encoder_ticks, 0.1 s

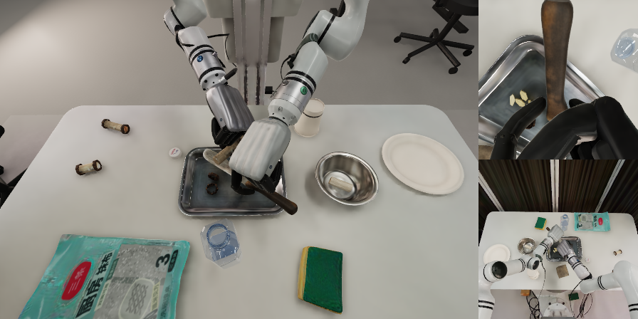R joints 76 -101 -2 -85 -28 65 -72, 456 -47 89, 10 3 -99, 66 75 9, 20, tips -32 95 116, -51 112 136, -39 71 78, -49 76 61, -64 78 50. L joints -80 -103 0 -57 33 39 50, 545 19 93, 7 -13 -99, 72 -68 14, 23, tips 20 95 120, 42 117 141, 33 73 79, 47 77 69, 61 81 58. Camera 719 7 469, -53 -6 -84, -5 100 -4
2918,895,2026,1076,1734,2782,1234,20,-32,95,116,-51,112,136,-39,71,78,-49,76,61,-64,78,50,1136,873,2042,1401,2427,2492,2619,23,20,95,120,42,117,141,33,73,79,47,77,69,61,81,58

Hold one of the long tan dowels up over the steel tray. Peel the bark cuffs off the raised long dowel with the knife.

2928,820,2009,1148,1772,2866,1149,0,-32,95,116,-51,112,136,-39,71,78,-49,76,61,-64,78,50,1020,891,2069,1458,2201,2328,2707,0,20,95,120,42,117,141,33,73,79,47,77,69,61,81,58
